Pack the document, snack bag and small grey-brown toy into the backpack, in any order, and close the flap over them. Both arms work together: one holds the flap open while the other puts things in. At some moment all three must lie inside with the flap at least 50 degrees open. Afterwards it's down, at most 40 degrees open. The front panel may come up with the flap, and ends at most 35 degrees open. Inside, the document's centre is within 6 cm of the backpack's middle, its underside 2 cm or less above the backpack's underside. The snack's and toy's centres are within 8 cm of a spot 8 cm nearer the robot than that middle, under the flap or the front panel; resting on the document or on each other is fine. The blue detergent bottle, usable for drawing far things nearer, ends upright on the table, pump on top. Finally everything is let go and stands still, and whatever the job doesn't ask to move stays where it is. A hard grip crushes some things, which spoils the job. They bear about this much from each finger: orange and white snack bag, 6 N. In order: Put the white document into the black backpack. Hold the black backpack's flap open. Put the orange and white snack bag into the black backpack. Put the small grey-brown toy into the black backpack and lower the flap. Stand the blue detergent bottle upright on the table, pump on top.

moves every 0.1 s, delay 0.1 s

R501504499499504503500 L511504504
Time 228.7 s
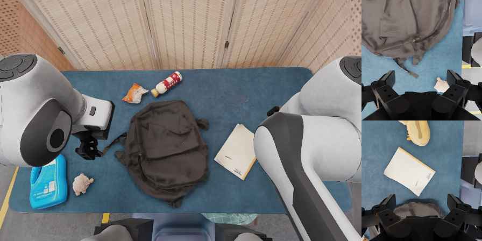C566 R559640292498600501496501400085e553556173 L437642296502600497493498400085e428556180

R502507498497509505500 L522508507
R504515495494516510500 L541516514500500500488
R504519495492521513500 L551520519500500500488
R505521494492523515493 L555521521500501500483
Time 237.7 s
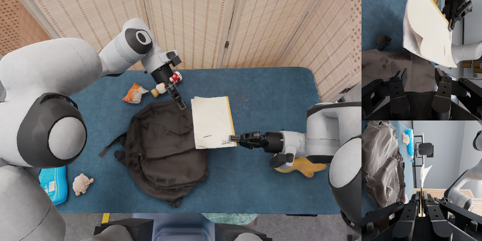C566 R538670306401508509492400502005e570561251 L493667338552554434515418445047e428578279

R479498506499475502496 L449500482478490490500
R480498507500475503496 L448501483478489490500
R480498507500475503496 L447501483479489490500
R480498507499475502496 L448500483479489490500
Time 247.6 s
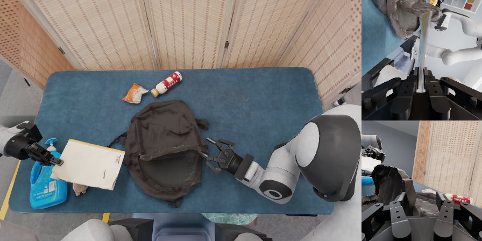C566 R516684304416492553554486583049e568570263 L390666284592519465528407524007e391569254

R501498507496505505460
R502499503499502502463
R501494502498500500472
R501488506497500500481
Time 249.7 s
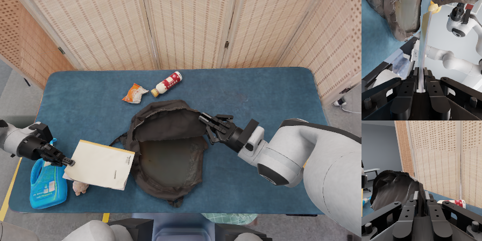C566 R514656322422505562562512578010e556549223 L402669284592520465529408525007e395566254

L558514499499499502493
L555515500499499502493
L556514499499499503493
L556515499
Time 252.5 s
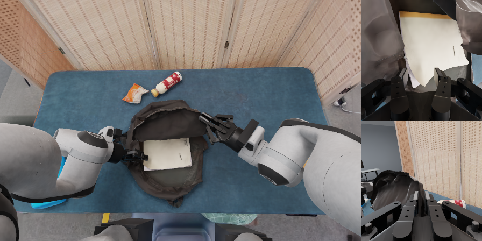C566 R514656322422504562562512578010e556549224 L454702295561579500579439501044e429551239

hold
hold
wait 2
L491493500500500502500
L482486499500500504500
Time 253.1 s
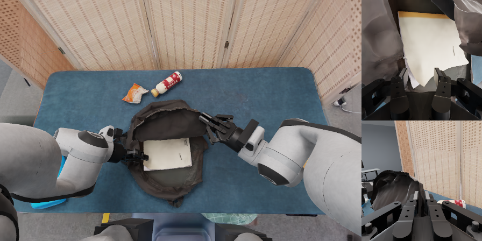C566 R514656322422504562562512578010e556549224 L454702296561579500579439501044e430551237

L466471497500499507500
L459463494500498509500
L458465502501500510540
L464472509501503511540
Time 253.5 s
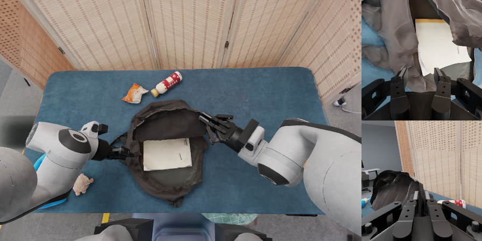C566 R514656322422504562562512578010e556549224 L439690296552586502586448501046e432548223

L470483525500507512538
L473486536501510513528
L480493548502513513519
L482500554503515514509
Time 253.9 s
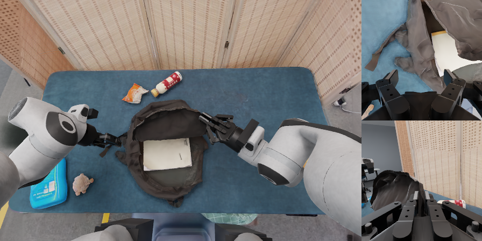C566 R514656322422504562562512578010e556549224 L427682307535594499593465489080e433548221

L487503556503514513500
L491501556502512512500
L499502555502510511500
L506503556502509510500
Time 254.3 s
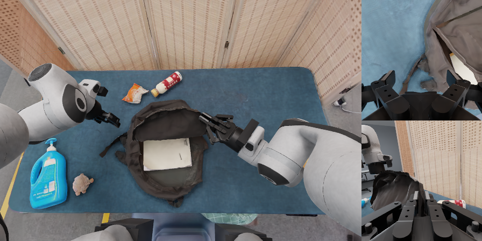C566 R514656322422504562562512578010e556549224 L422682330516599498594484469085e427551237

L514506555501508508500
L517506555501506507500
L517508554501506506500
L517510552501506505500
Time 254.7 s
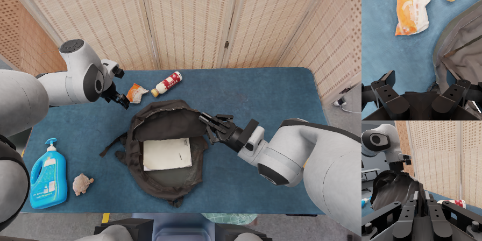C566 R514656322422504562562512578010e556549224 L428684353505600499590495458085e424558254

L509524543500503504500
L504537537500502503500
L501538524
L501528517
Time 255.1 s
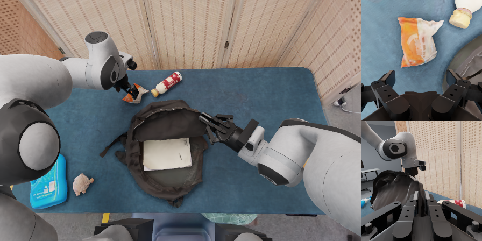C566 R514656322422504562562512578010e556549224 L432696370500600499588500453085e424569270

L499509507
L500500503
hold
hold
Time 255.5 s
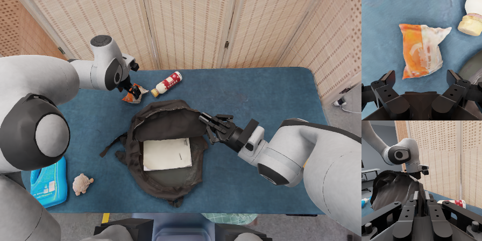C566 R514656322422504562562512578010e556549224 L432701373500600500588500453085e423573275

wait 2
L500506499
L500513498
L500522499
L500526501
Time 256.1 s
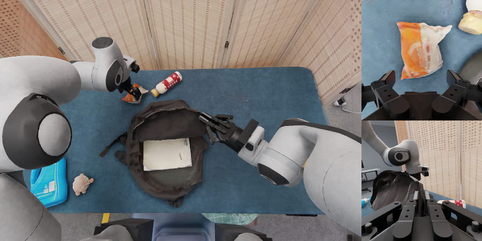C566 R514656322422504562562512578010e556549224 L432704372500600499588500453085e424574276

L500522502
L500517503
L500510502
L500508501
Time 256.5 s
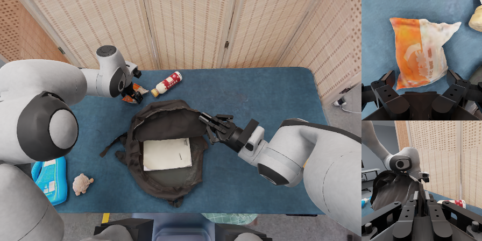C566 R514656322422504562562512578010e556549224 L432712372500600500588500453085e423578279

L500505501
L500502501
L500500502500501500491
L500499502500501500491
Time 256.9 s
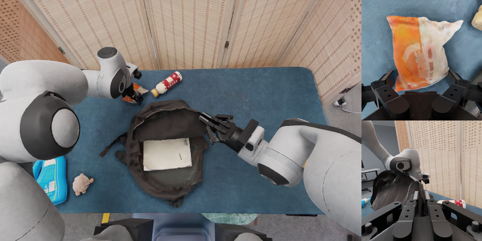C566 R514656322422504562562512578010e556549224 L432713373500600500588500453083e424579280

L501499501500500500494
L501499499
L501497500
L500495500
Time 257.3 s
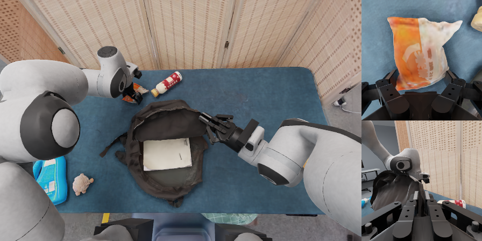C566 R514656322422504562562512578010e556549224 L432713373499600500588500453076e424579280

L500487498
L500481497
L499470494
L498465493
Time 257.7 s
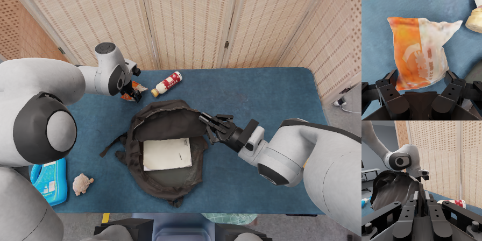C566 R514656322422504562562512578010e556549224 L431707373499600500588501453076e424576277

L498472493
L499482495
L501496497
hold
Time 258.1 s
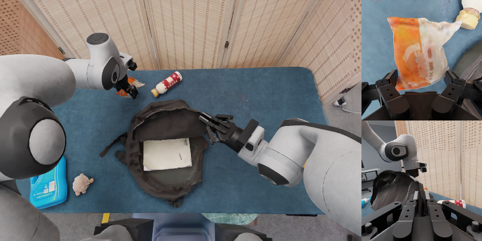C566 R514656322422504562562512578010e556549224 L430696370499600500588501453076e424570271

hold
hold
hold
hold
hold
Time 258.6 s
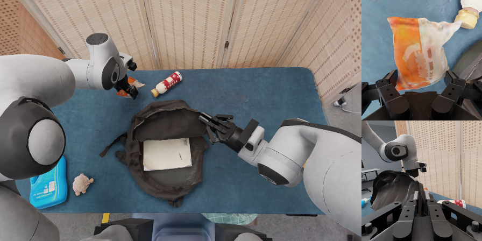C566 R514656322422504562562512578010e556549224 L430696370499600500588500453076e424570271

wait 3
L493496492
L486493483
L472487468
L466484459500501499500
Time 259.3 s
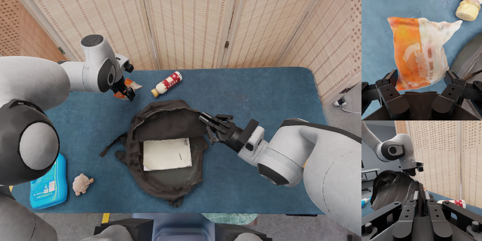C566 R514656322422504562562512578010e556549224 L426694365499600500588500453076e423566267

L464483454
L467483454
L473485453
L476486451500501500500
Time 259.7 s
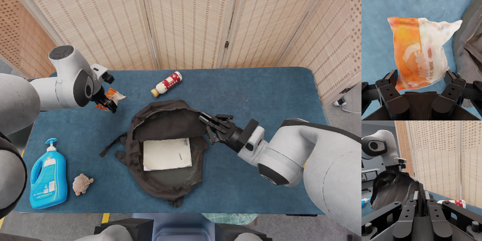C566 R514656322422504562562512578010e556549224 L411687347500600499588499452076e422557251

L480487448500502500500
L484487447
L494488448500505501500
L502488450499509502500
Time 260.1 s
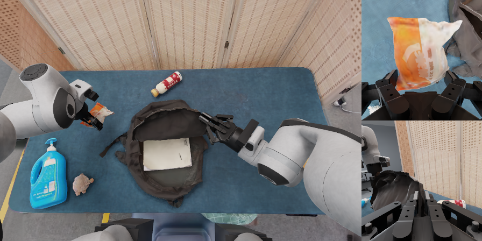C566 R514656322422504562562512578010e556549224 L403682325500600499586499449076e427550233

L516488454497514503500
L523487456495518504500
L534486460494522505500
L539486461494525505500
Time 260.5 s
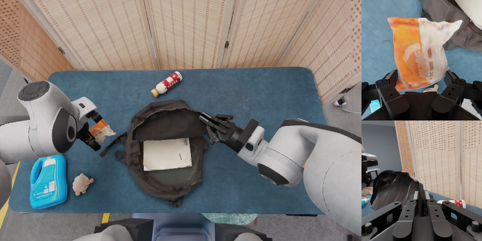C566 R514656322422504562562512578010e556549224 L411677305495600494571500430076e435548213

L543488463494525505500
L542490464494524505500
L544495471495522505500
L547499477497519504500
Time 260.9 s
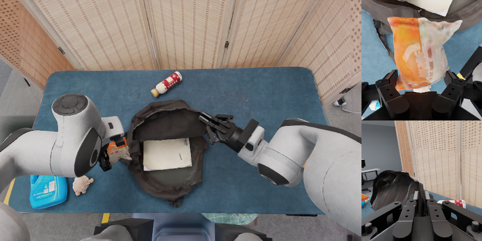C566 R514656322422504562562512578010e556549224 L426673291485598489544497410076e440551194

L550506485498516503500
L551510489499514502500
L553516497501511502500
L556520501502509501500
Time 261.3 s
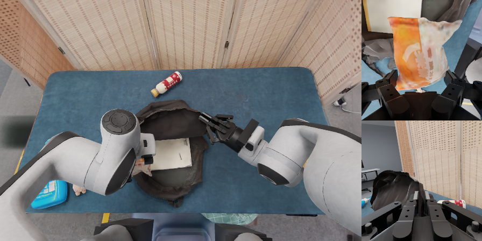C566 R514656322422504562562512578010e556549224 L449675283477597492517496402076e438553190

L556522503502509501500
L554522504501508501500
L544524505501507501500
L536527506501505501500
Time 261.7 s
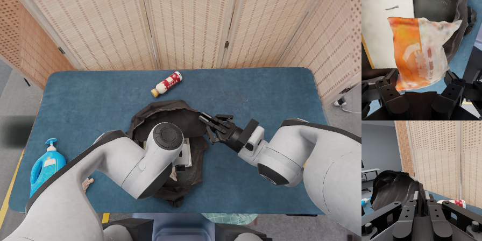C566 R514656322422504562562512578010e556549224 L471685283475597498504499400076e441550205

L519531508
L511533509
L505532509
L504529509
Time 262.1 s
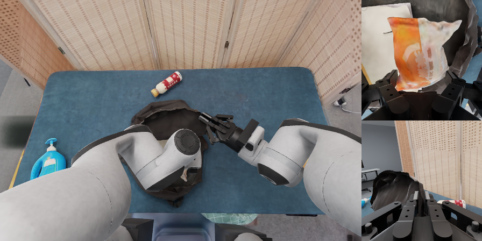C566 R514656322422504562562512578010e556549224 L479698285474597499501499400076e444550226

L503522506
L501517505
L501512503
L502509503
